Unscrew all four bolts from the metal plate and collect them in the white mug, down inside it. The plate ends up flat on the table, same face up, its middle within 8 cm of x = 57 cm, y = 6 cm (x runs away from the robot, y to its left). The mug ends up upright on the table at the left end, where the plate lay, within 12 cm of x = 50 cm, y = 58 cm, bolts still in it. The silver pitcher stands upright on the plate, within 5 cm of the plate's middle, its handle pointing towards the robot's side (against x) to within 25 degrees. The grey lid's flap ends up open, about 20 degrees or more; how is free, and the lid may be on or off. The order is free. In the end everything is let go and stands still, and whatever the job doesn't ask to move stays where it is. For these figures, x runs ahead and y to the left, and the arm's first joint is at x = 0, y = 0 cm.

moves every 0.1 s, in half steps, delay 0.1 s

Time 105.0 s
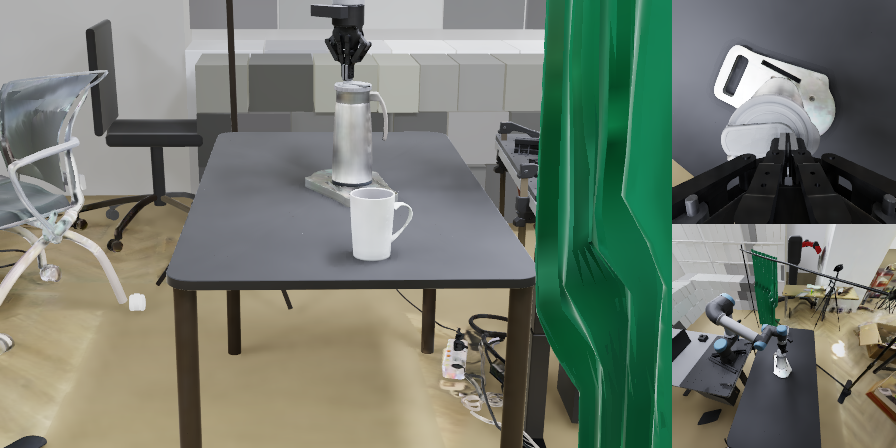C517 R506585813500600500426500567001

R500508500
R500504500
R500506500
R500506500
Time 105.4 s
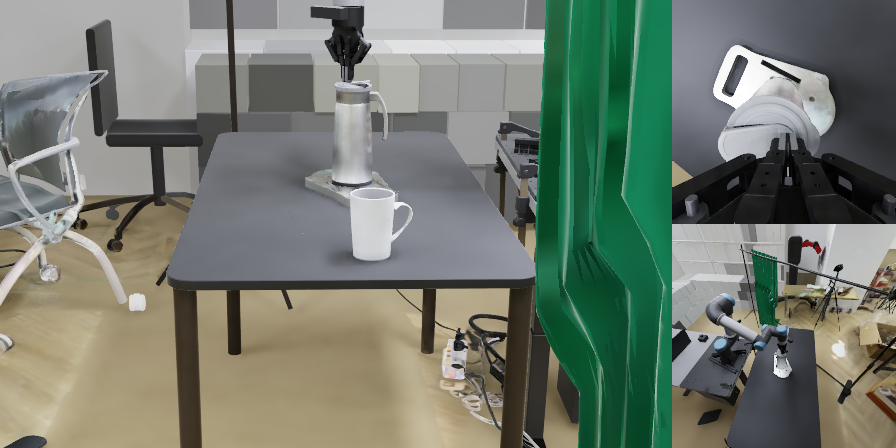C517 R506586813500600500426500567001

R500508500
R502506500
R502506500
R502508500
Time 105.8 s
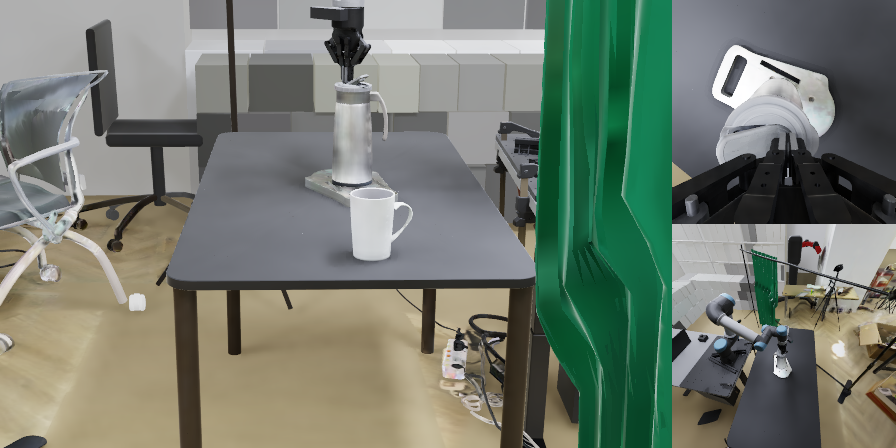C517 R505587813500600500426500567001

R500500500
hold
hold
hold
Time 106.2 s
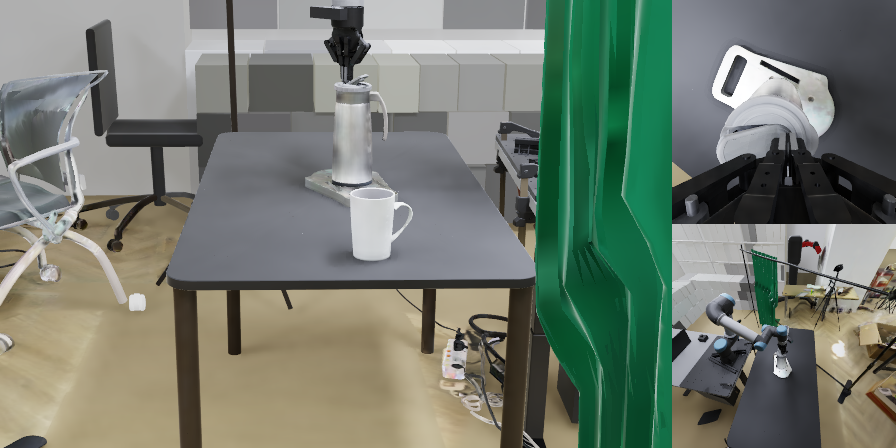C517 R505586813500600500426500567001

R500468500
R500432500
R500396500500500502540
R500388500500500502540
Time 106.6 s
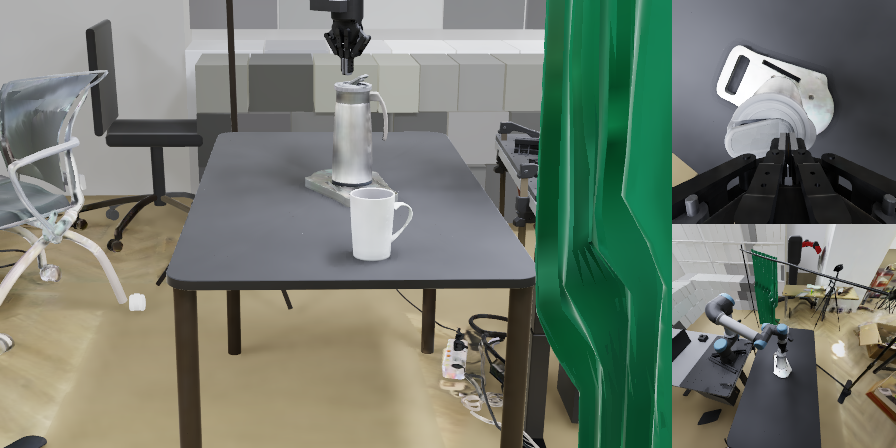C517 R506580813501600499426501567001

R498422500502500502540
R498462500502500502540
R498492500502500502540
R500492500500500502540
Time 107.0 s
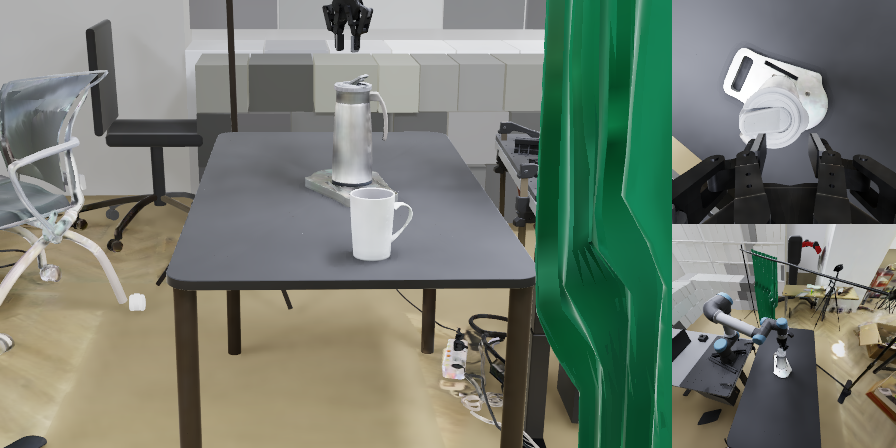C517 R505569813501600500426500567043

R498492500500500502536
R500494500500500502524
R500496500500500502513
hold
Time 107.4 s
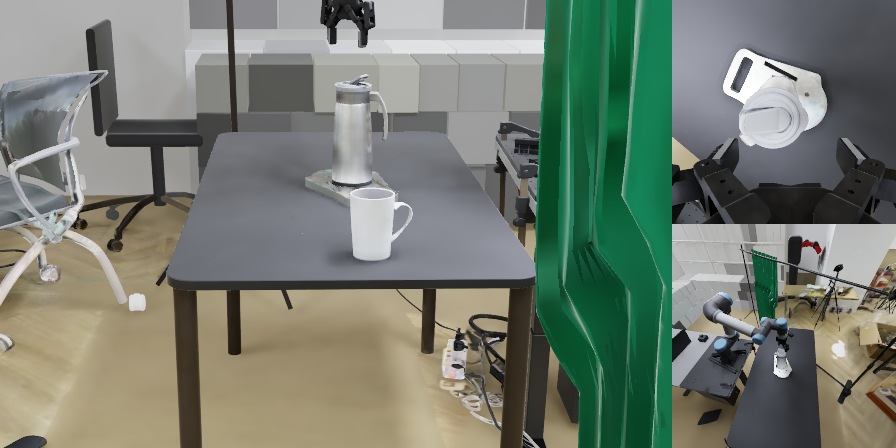C517 R505568813500600500426500567084

hold
hold
hold
hold
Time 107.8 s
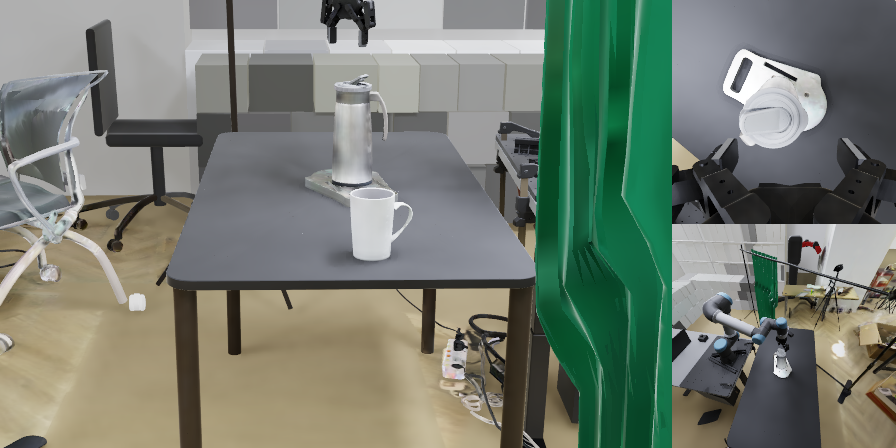C517 R505568813499600500426500567085

hold
hold
hold
hold
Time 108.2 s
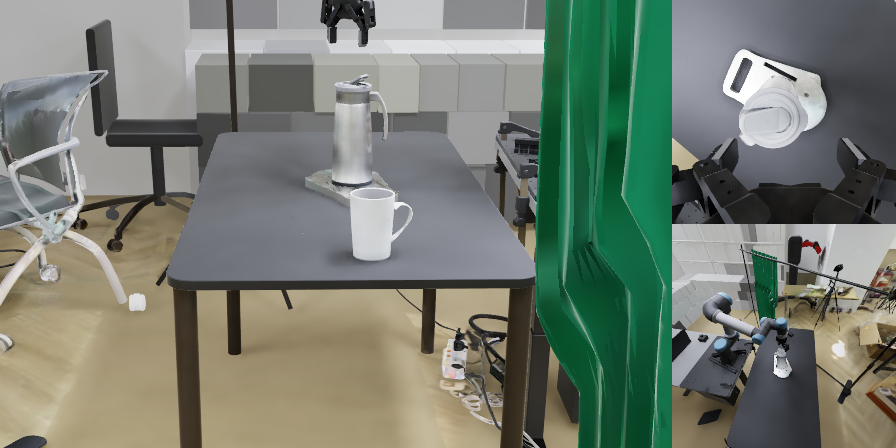C517 R505568813499600500426500567085

hold
hold
hold
hold
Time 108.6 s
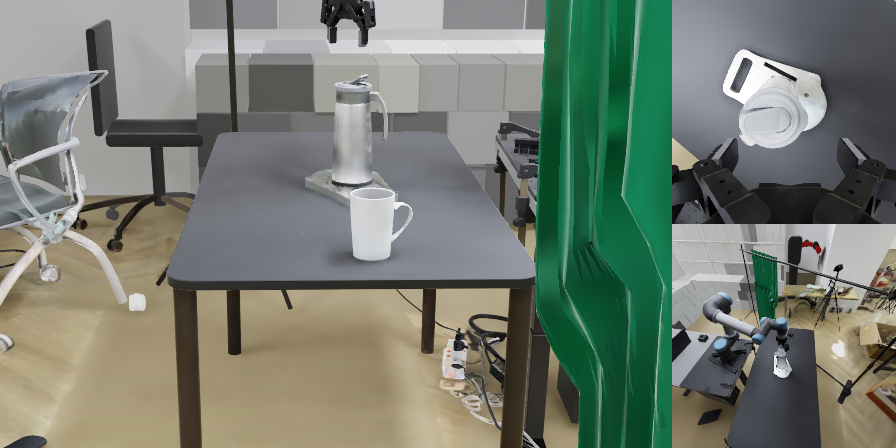C517 R505568813499600500426500567085

done
